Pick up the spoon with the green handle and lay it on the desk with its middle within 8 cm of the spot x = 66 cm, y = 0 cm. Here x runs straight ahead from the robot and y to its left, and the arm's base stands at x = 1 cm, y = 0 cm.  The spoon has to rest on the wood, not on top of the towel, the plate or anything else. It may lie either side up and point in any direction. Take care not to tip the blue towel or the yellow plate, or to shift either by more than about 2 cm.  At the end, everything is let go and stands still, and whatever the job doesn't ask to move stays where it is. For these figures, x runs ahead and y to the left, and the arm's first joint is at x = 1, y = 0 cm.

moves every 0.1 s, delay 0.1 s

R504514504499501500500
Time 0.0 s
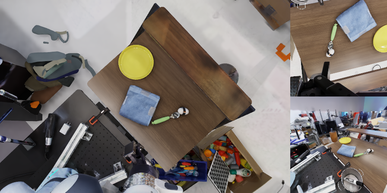C587 R500671211503597522445483582087e393600140

R508528507498502501500
R512541511497503501500
R510534510497503501500
R511536511497504501500
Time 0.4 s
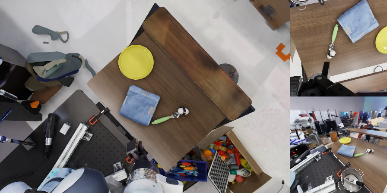C587 R502678212502598521446484583087e395599142

R512537513497504500500
R513541514497505500500
R510532511498504500500
R510534512498504500500
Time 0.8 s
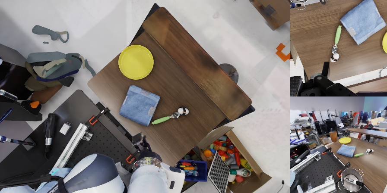C587 R505689215502598518449486585087e400597147

R511535513498504500500
R512541515497504501500
R509532513498504501500
R510535513498504501491
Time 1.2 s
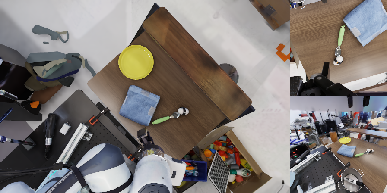C587 R507699217503599515451488586087e406596152

R512537514498504501491
R513542515497505501493
R510533513498504501500
R510535514498504501493
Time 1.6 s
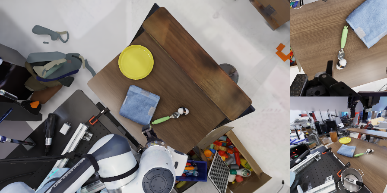C587 R510711220502599512454490588077e415596159

R512536515498504501493
R514541516498505500493
R512531514498504500500
R513534515498504501493
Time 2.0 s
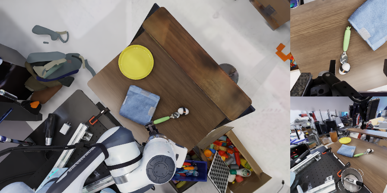C587 R512722222502600510457492590070e422597165

R514536516498504501493
R516541517498505501494
R514532515498504501500
R514536515498504501493
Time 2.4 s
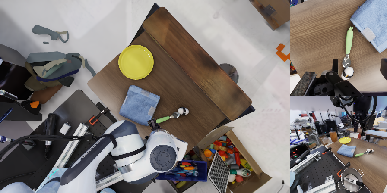C587 R514731223502600508459494591063e429599171

R515538516498505500493
R516543517497505500495
R513534515498504500500
R513537515498504501493
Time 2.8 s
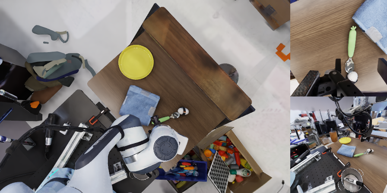C587 R516742226501600505462496592056e437602178

R514539515498504501493
R514541515498505501495
R513534513498504500500
R511532512499504500500
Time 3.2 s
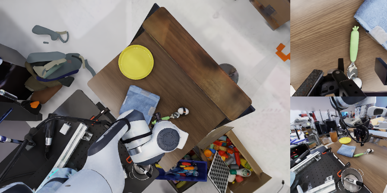C587 R518754228500600502465498594049e444608186

R510528512499503500500
R509525511
R508521510
R507518509
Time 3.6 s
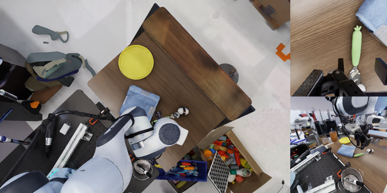C587 R519761229500600501466499594049e449612190

R506515509
R506513508
R506512508500502500500
R506511508
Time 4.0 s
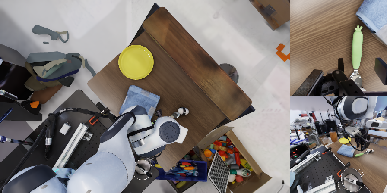C587 R520765229500600500466500594049e451615192

R506511508
R506508507
R505506507
R505504507
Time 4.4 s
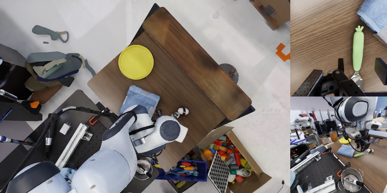C587 R520767229499600499467500594049e453616194

R505502507
R504501507
R504501506
R502501503
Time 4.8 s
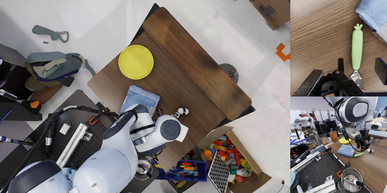C587 R521768230500600500467500595049e453617194

R501501501
hold
hold
hold
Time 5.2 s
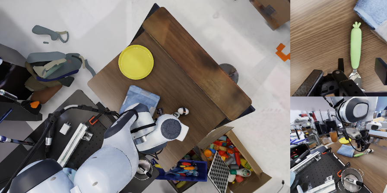C587 R521768231500600500468500595049e454618195

hold
R499514501
R498526502
R498534503
R499529502
R501526501
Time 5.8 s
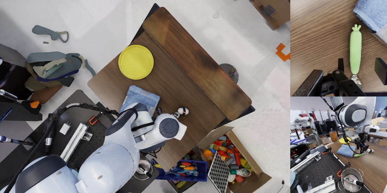C587 R520775232500600500468500595049e456621197

R503521501
R504518500
R503516500
R503513500
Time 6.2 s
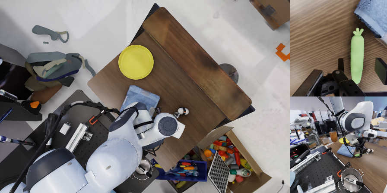C587 R520781232500600500469500595049e459625199

R503512500
R503511500
R502510500
R502510499
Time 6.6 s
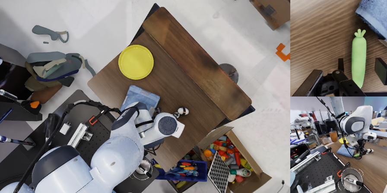C587 R520784232500600500469500595049e461628201

R502507499
R502504499
R502502500
R502500500
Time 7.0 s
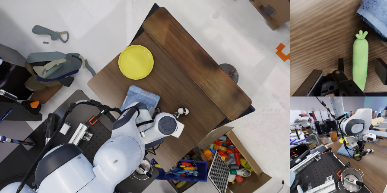C587 R520786232500600500469500595049e462629201

hold
hold
hold
hold
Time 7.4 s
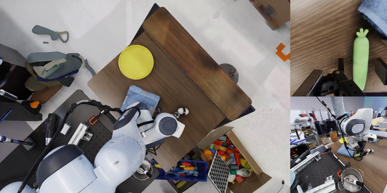C587 R521786232500600500468500595049e462629201

hold
hold
hold
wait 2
R500500499500500500460
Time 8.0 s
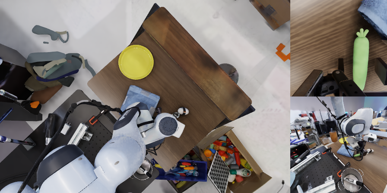C587 R521786232500600500468500595049e462629200

R500500499500500500460
R500500499500500500460
R500500499500500500464
R500500499500500500474
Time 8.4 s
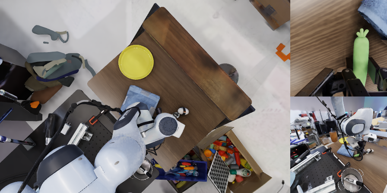C587 R521786232500600500468500595020e462629200

R500500499500500500480
R499500499500500500480
R499500499500500500480
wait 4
R496497498
R493493497
R492479497
R492464497
R495447507
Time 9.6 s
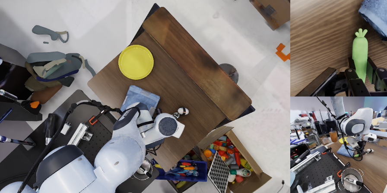C587 R521785232500600501468499595020e461627200

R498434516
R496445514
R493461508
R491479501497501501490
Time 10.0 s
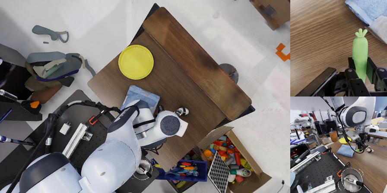C587 R522770237501600503467497594020e456621197

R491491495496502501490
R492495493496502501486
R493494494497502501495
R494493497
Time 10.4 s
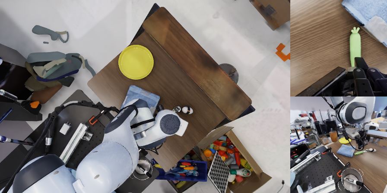C587 R521770237500600502468498595000e454619197

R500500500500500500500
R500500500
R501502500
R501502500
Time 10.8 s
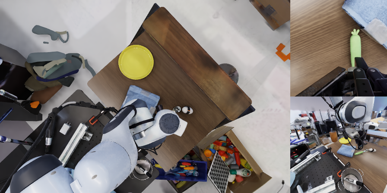C587 R520769236500600501468499595000e453619197

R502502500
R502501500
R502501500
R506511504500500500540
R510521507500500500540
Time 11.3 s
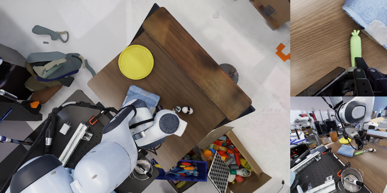C587 R520769236500600501468499595003e454619197

R510530507500497500540
R512536509500495500536
R512538509501494499527
R513535509501494499518
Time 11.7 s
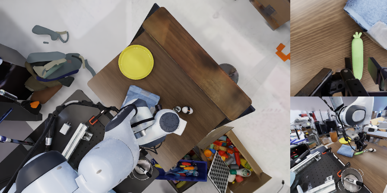C587 R520774236499600500467500594034e456622199

R512530508501495499509
R512525508501496499500
R511521508502497499500
R511519508502498499500
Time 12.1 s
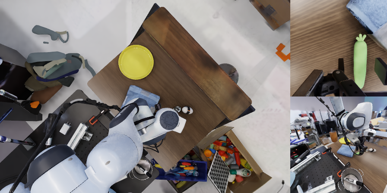C587 R521780236499600499463501593048e459626201

R510519508502498499500
R510519507502498499500
R510518507502498499500
R509515507502499499500
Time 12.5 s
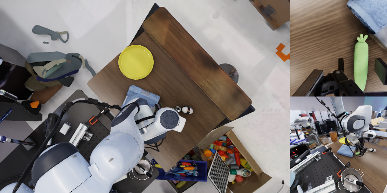C587 R521783237499600498463501593048e460628202

R509513507502499499500
R509510507503499499500
R509509507503499499500
R508509507502499499500
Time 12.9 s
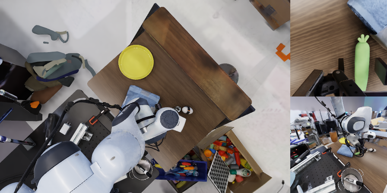C587 R521784237499600498463501593048e461629203

R508509506
R507509506
R505507504
R503504502
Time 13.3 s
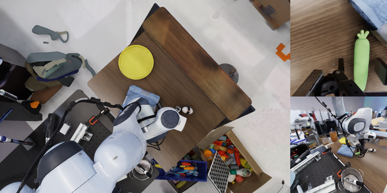C587 R523786238500600500462500593048e462631203

R501501501
hold
hold
hold
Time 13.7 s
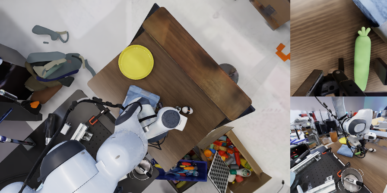C587 R524787238500600500462500593048e463632203

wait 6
R499498499500500500487
R499497499500500500487
R499497499500500500460
R498498498500500500465
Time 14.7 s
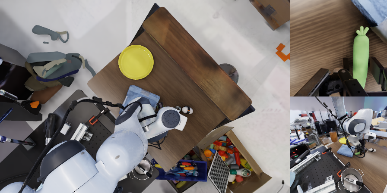C587 R524787239500600501462499593034e463632203

R498498498500500500466
R498499497500500500475
R498499497500500500480
R498499497500500500480
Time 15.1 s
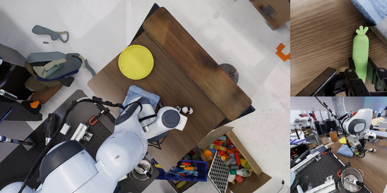C587 R524787239500600501462499593020e463632203

R498499497500500500480
R498499497
R499499497
R499499498
hold
R501480500
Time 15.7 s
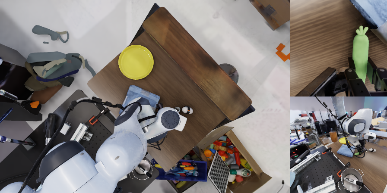C587 R523787238500600501462499593020e462631202

R501461501
R502445509
R500435515
R497450513
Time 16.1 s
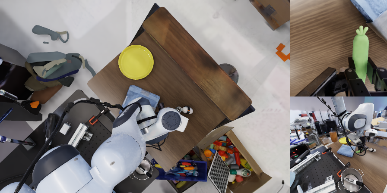C587 R525779239501600502462498593020e460627200

R495468508
R494487502497500501490
R495498498496501501490
R497501498496501501490
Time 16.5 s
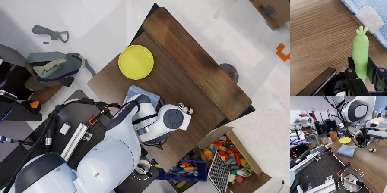C587 R524768242501600504461497592020e455620198

R499500499497501500490
hold
R501499502
R502499502
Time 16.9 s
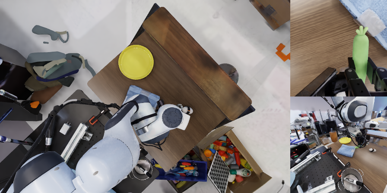C587 R523768242500600501462499592020e454620198

R502499501
R503499501
R503499501
R502500501
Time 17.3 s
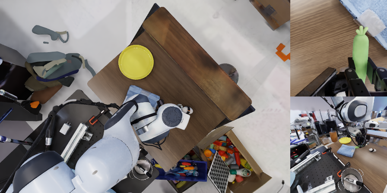C587 R523768242501600501462500593020e454620198

hold
hold
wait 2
R501499515500502501490
R502498530500505501490
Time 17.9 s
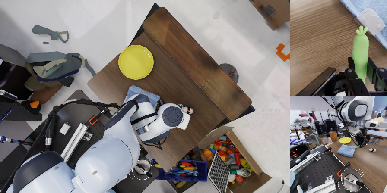C587 R524768242500600501462500593020e454621199

R503497544500507500490
R504499552500508500490
R504502553500509500490
R506504551499509500490
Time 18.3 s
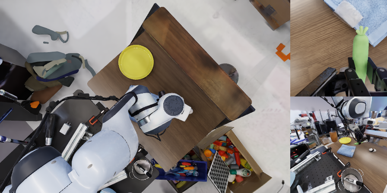C587 R523765253500600501468499595020e453622202

R508511549499510500490
R509517548499510500490
R510521546499509499490
R509532536500509499490
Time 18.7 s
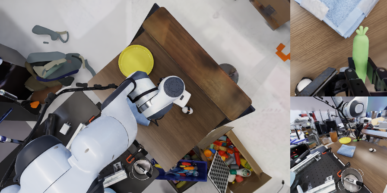C587 R524765267500600501477499597020e453627208

R508539525500508500490
R506541516500508500490
R506538511501507500490
R506532510501505500490
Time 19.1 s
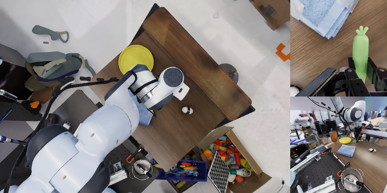C587 R524775274499600499484501599020e455636214

R506526510502503499490
R506521509502502499490
R505518508503502499490
R505516508503502498490
